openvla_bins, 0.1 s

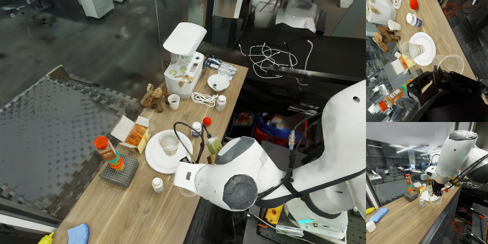R 7 181 695, -30 13 94, 47 88 3, 2. Camera 835, 0 -57 -82

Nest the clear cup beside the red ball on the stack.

128 126 129 119 134 126 0
